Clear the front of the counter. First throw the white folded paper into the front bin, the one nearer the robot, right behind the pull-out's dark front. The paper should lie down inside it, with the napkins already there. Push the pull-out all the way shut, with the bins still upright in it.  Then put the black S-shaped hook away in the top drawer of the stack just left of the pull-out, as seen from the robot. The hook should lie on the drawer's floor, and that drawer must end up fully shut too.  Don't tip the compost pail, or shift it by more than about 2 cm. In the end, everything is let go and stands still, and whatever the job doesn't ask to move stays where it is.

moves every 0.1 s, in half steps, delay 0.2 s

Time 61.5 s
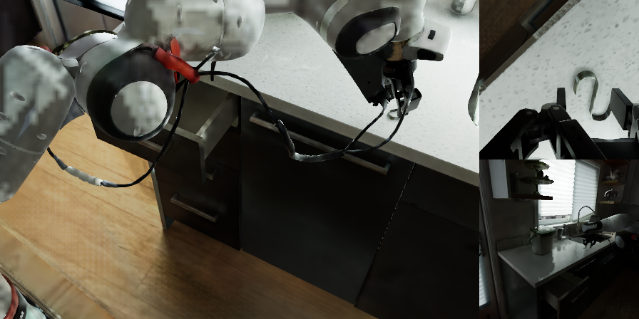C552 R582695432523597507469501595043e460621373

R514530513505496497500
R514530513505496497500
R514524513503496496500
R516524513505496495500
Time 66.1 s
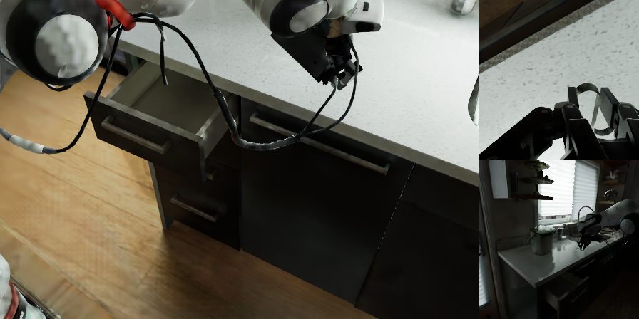C552 R549690447519597513446500584024e439597375

R396480503496482499490e450438459
R415480498498486500490e460446461
R411480499498486502490
R405480500498486502490
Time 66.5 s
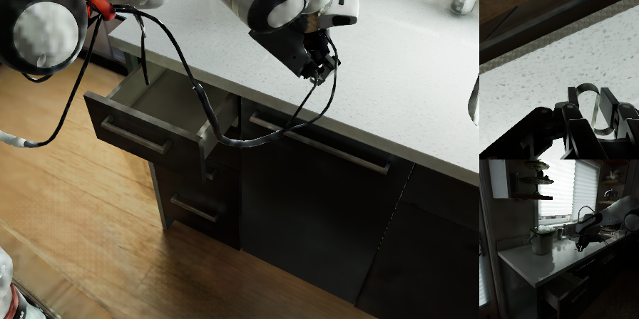C552 R537690451518597513439501579024e433592373

R394480504498484502490
R411480501498486500490
R407480500498486500490
R403480498498486500490
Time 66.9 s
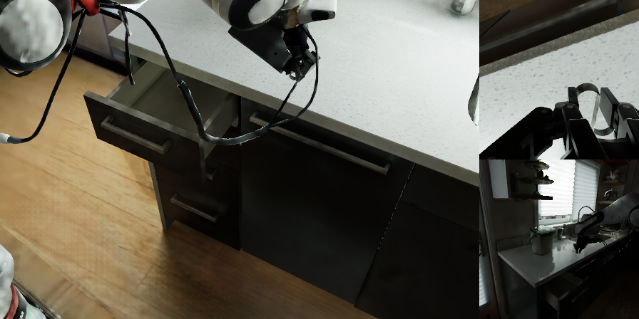C552 R526690454516598514434500575024e429588371

R393482498498484500490
R412482493500488500490
R408482492500488500490
R404482490498488500490
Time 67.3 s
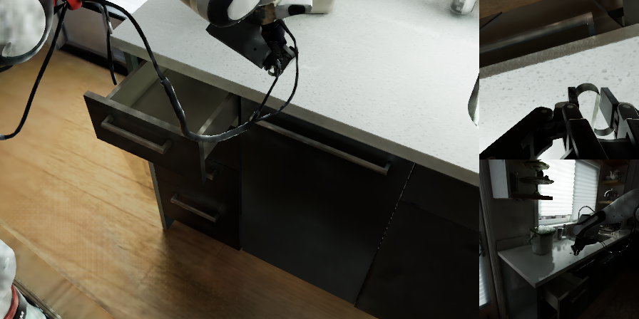C552 R515690456514598514429500570023e425585369

R394482490498486500490
R411480489498490500490
R407480486500490500490
R403480484500490500490
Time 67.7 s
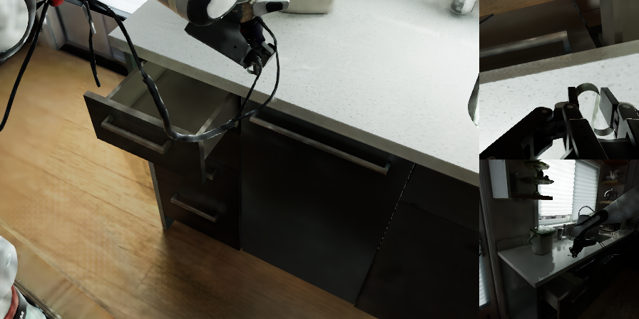C552 R505690458513598514424500565023e422582366

R393482484500490500490
R412482483500492500490
R408482480500492498490
R404482478498492498490
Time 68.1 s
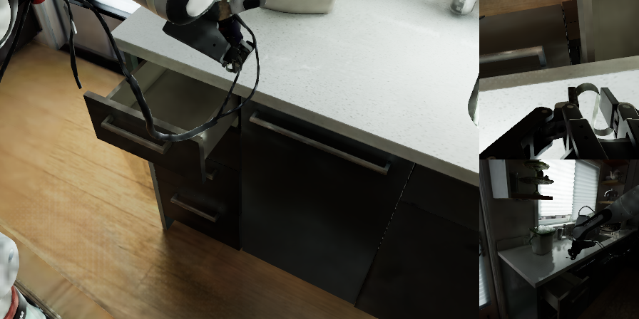C552 R493689459511598515421500561023e418579363

R395484476498490498490
R412484479500492500490
R408486478500492500490
R407488476500492500490
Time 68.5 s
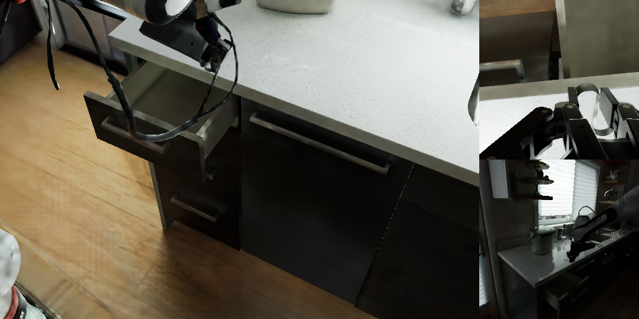C552 R481689459510598514418500557023e415576359

R397492476500490498490
R414490479500492498490
R416506482500492498490
R420520482500492498490
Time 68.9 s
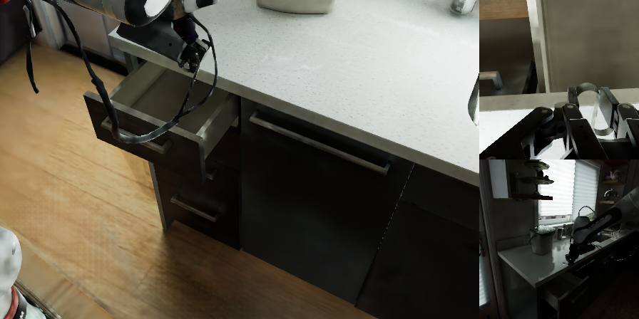C552 R469690459508599515415499552023e412575356

R418536484500492498490
R429556488498494498490
R444570493
R462582498498496498490
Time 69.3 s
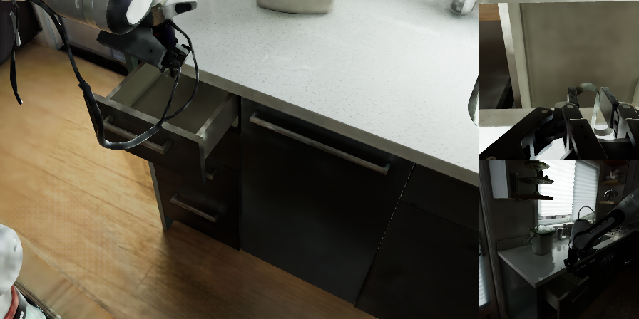C552 R459697459507599515412499548023e410575357

R478564498
R487568502
R493572507
R496582510
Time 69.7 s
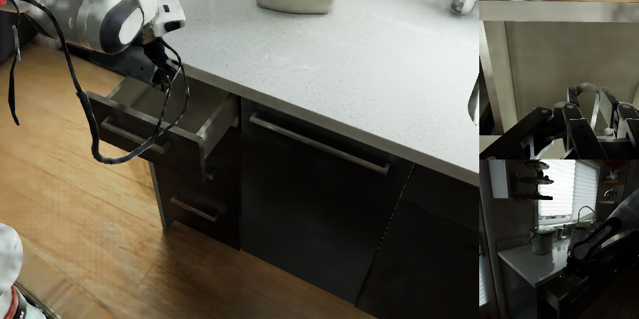C552 R456706459508599514412500547023e411577361

R495564507
R498570510
R502570514
R503572519
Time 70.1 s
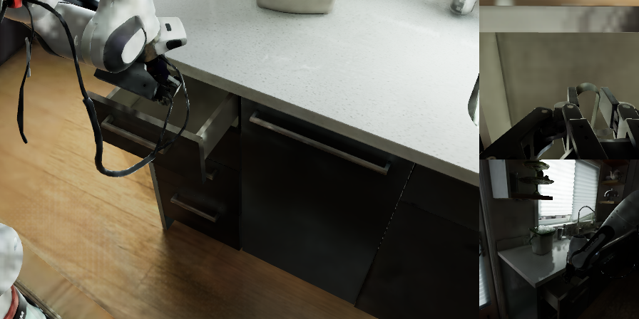C552 R456718459508599514412501548023e412581369

R503554517
R501548516
R499540516
R497532516
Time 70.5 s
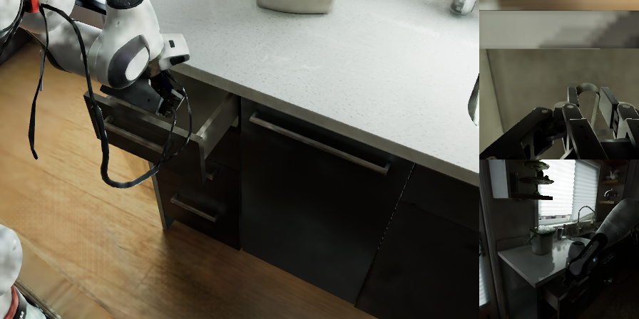C552 R457728460508599513412501548023e414586375

R498528514
R496524511
R496520510
R496516510
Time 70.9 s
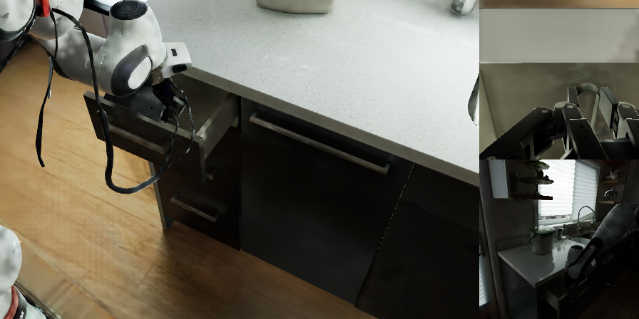C552 R457734461508599513412501548023e415589379

R494514509
R494514509
R494514509
R494510509
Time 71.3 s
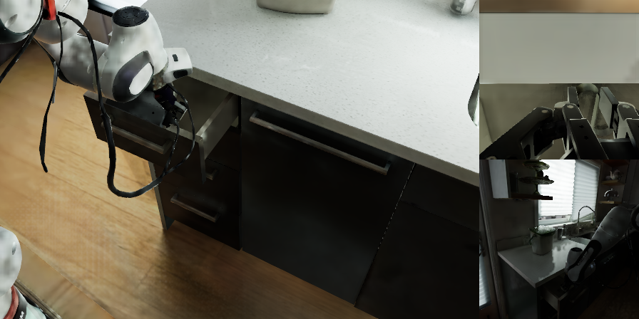C552 R457737461508599513412501548023e416591381

R495504507504498501517
R495498507502498500518
R495498505502498500518
R493496505502498500510
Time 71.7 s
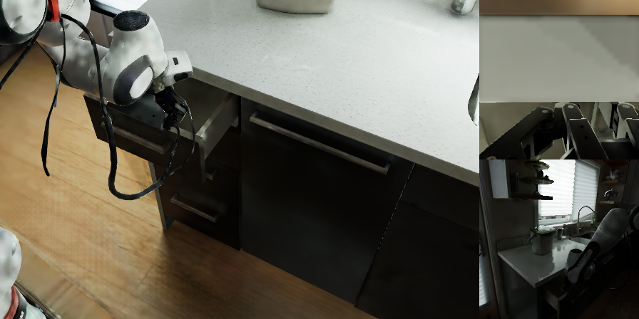C552 R458739461508599514412501548030e416592382

R495494507
R495494505
R495494503
R498494500
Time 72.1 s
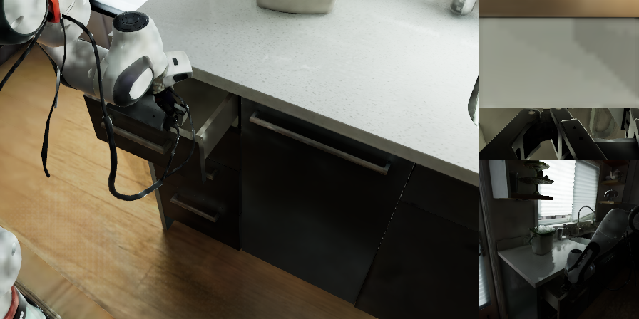C552 R457739462508599515412500548040e416592382

R498496500
R500496498
R498496498
R498496498
R498496498
R498496498
R498496498
R498496498
R498498498
R499498496
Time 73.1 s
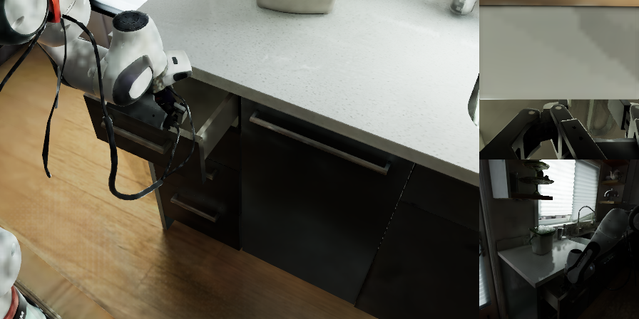C552 R457739462508599515412500548040e416592382

R499500496
R499500496
R499500496
R499500496
R499500496
R499500496
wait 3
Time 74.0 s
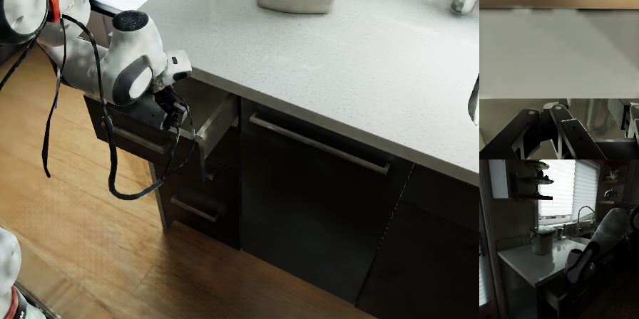C552 R457739462508599515412500548040e416592382

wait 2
R498464498498500500500
R499430496496500499500
R497386491494500497500
R494356487491500494500
R491340480489502494500
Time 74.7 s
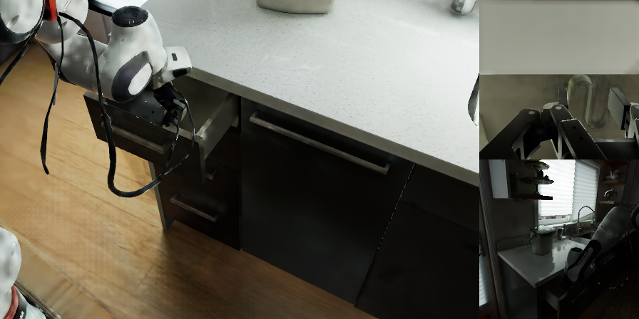C552 R457732463508599515412500547040e415588378

R486338473489504494500
R475356447487506492500
R467374421484508487500
R458420402482508487500
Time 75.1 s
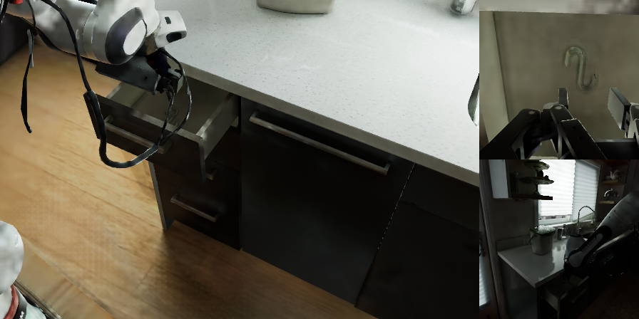C552 R456709461510599511411504546040e410579365

R455456395484508487500
R455482395486506487500
R471496422490506490500
R472500424490506488493
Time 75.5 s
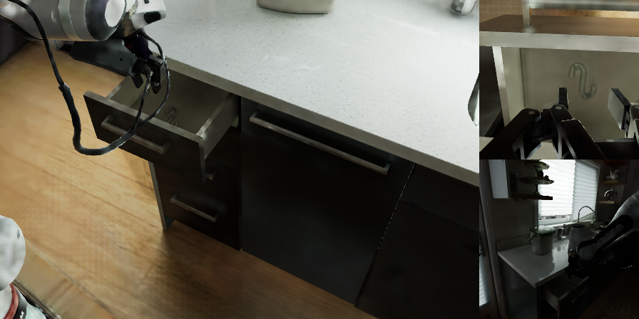C552 R449699448515599503412512546040e407572351

R473500422490506488493
R466502413488506486495
R473498434492506488500
R472514438492506488500
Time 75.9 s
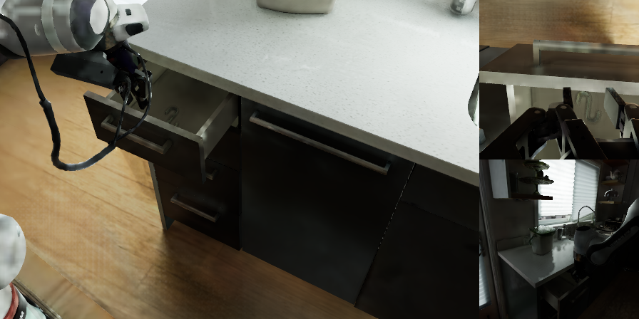C552 R445700437519598497413518546033e406570343

R474530441492506488500
R474544439490504486500
R483566459492504488500
R495580483495504491500
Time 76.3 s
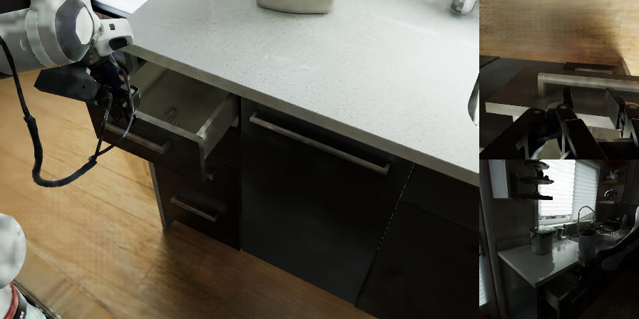C552 R440704427522597493414523546033e406569339

R505592507501504494500
R509576518501504494500
R516586523501504494500
R521592530501502494500
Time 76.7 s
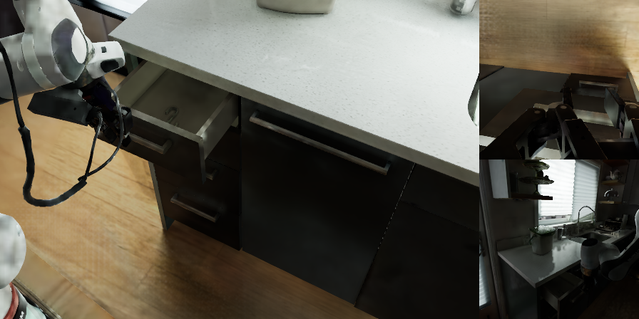C552 R438713423523597490415525546033e406570343

R523576530503502494500
R529558542501502494500
R536540551503504492500
R539524559503504492500
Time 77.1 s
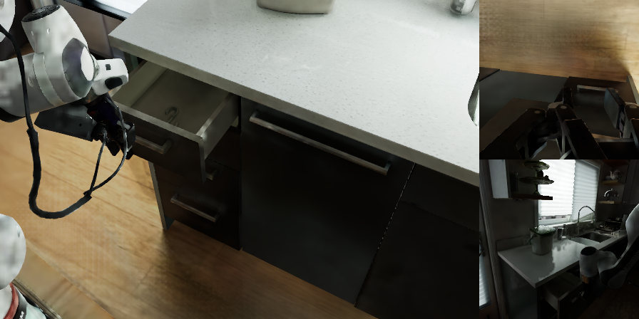C552 R438723423523597490415525545033e406572352

R537518559503504492500
R535516557503502494500
R531514554
R535514557503502494500
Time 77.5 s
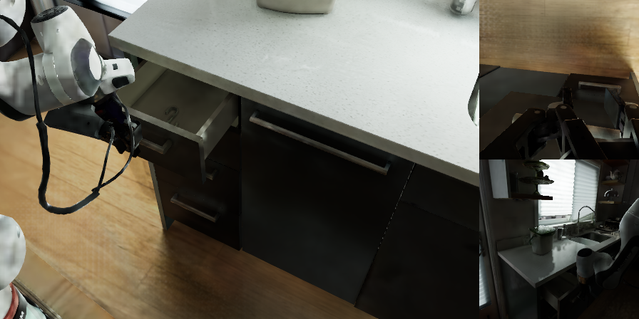C552 R441724428525596490415526546033e407575358

R536514561505502493500
R547514583512502490500
R559512605519502485500
R559512605521502485500
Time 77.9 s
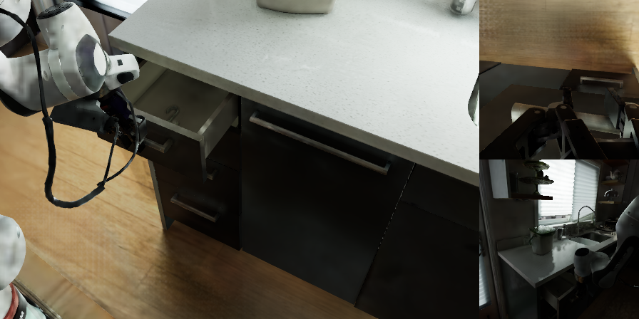C552 R443724432526596491416527547033e407576361

R565512617523500482500
R569510621524500480500
R570510625526502478500
R571510630526502478500
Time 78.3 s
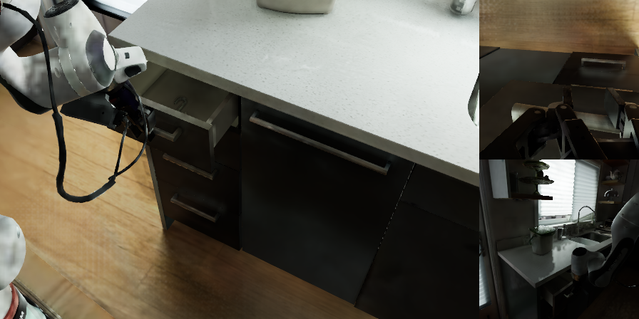C552 R449725442530595499417526549033e407578365

R573508634528502476500
R571508630526502478500
R568508625526500478500
R563508616524500480500
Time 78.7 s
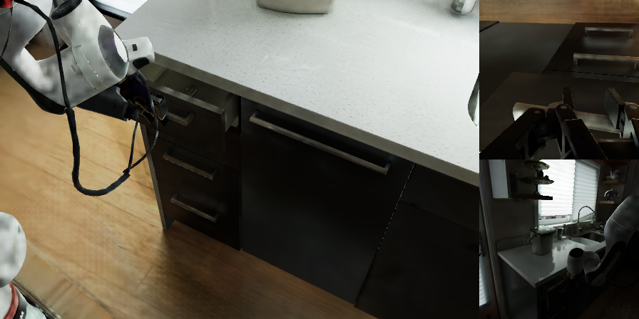C552 R456725454537593509420527553033e407583372

R552506598519500483500
R546506587515500486500
R540506578510500490500
R536506573508500491500
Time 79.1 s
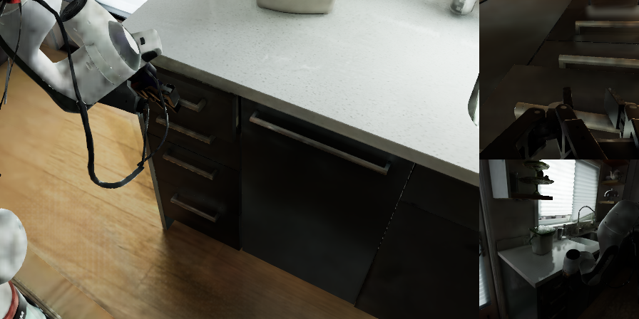C552 R462725464542590515421527555033e406587379

R530506562507500493500
R527506557507500495500
R525506555505500495500
R525506553505500497500
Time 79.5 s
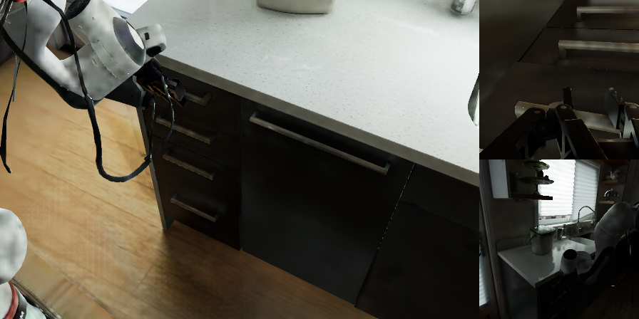C552 R464725469544588517422528556033e406589381

R525506555505500497500
R525506555
R524506551503498494500
R524502549503498494500
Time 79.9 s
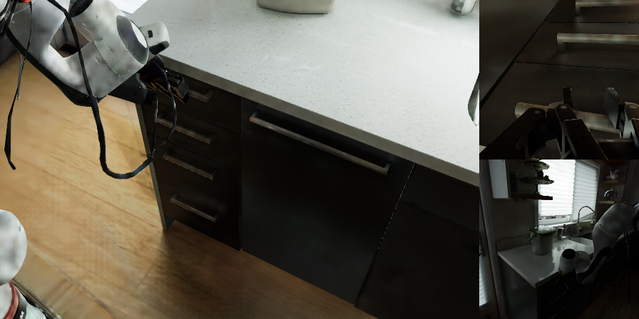C552 R465726471543589517422527557033e407591383

R522500548503498494500
R522498548503498494500
R522496548505498495500
R523496546505498495500
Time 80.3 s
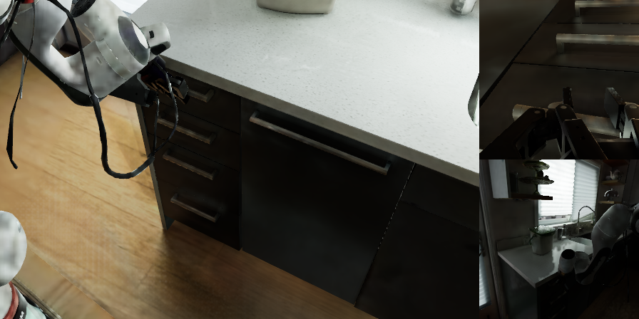C552 R465726471543589517422527556033e407591383

R523496546505498495500
R523496546505498495500
R523496546505498495500
R508488522505498493500
R494480497505498493500
R493480493505498493500
R479468470505500497500
R468460450
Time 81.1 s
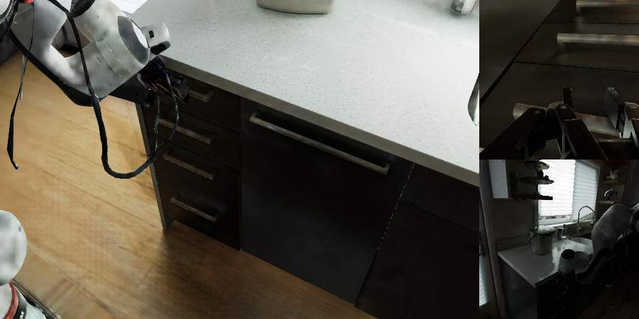C552 R465726471544588517422528556033e406590382

R460456438
R457428430502498502518
R456404428501498506518
R459380430499498508535
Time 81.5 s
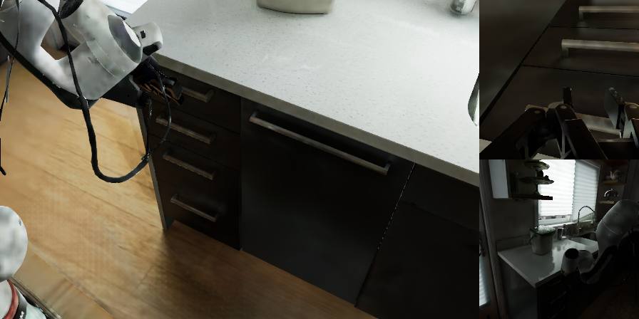C552 R460719463543588518421527555040e405583373

R465362431496496510526
R466366437496496510532
R465378443496496511524
R473420457497496508515
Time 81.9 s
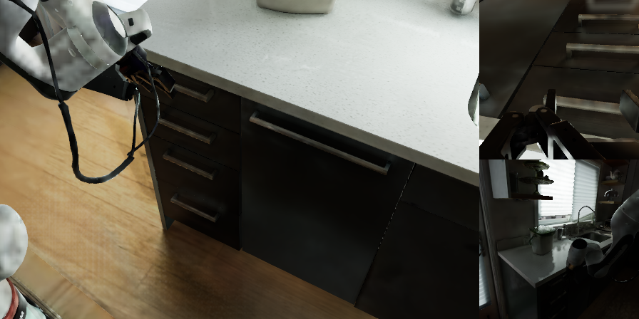C552 R457703457540590518420525555069e406575358

R480458472497498506507
R489486484
R495502493
R498506498
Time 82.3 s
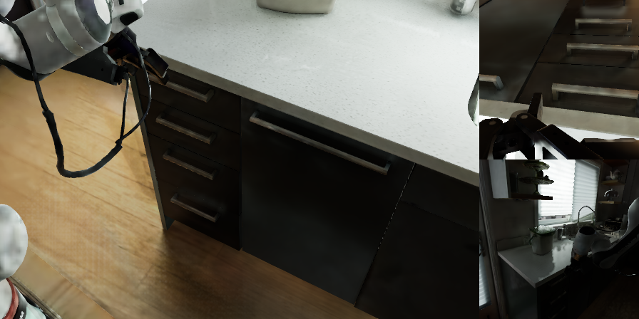C552 R454693451536591519418521554084e407570345

hold
hold
R501500504
R503500505
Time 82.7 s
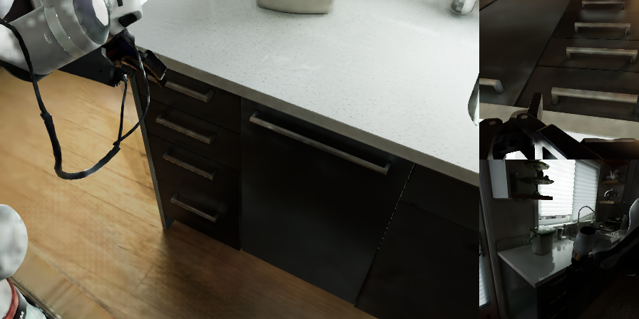C552 R454693450536592517418522553084e407570344

R503500507
R503500507
R503498507
R503500507
R503500507
R503502505
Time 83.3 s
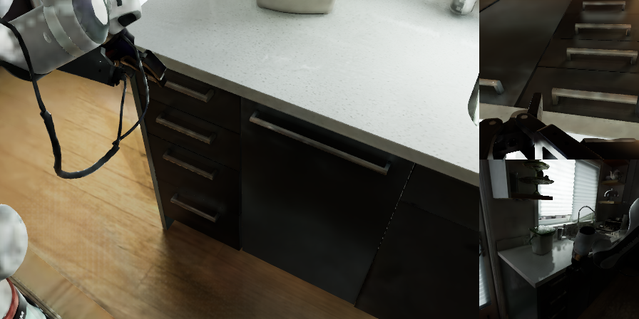C552 R454693451536592517418522553084e407570344

hold
hold
hold
hold
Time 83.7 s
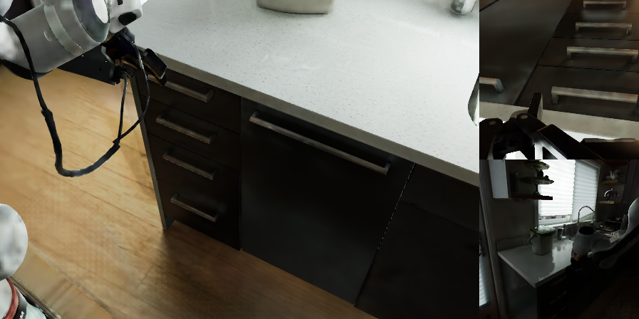C552 R454693451536592517418522553084e407570345

hold
hold
hold
hold
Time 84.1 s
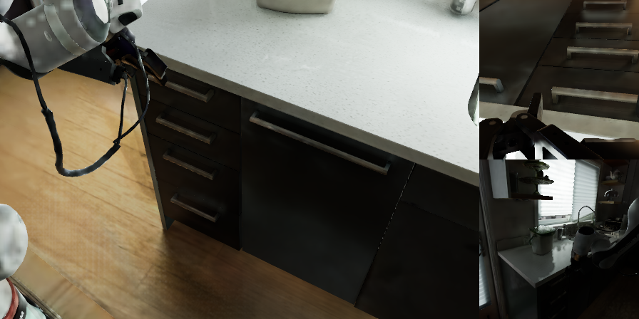C552 R454694451536592517419523553084e407571345

hold
hold
hold
hold
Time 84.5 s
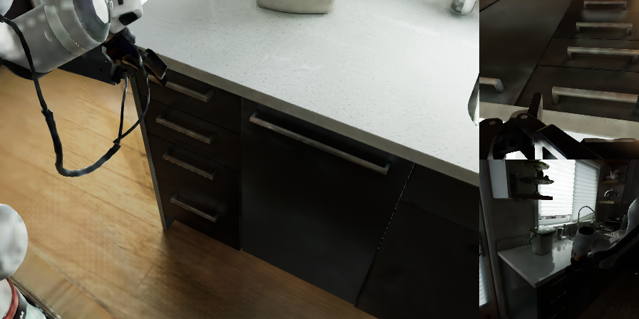C552 R454694451536592517419523554084e407571345

hold
hold
hold
hold
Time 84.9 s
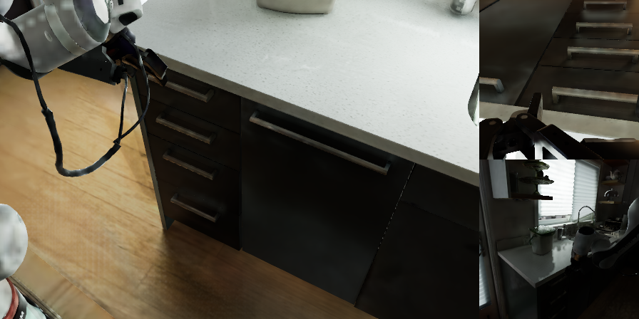C552 R454694451536592517419523553084e407571345

done
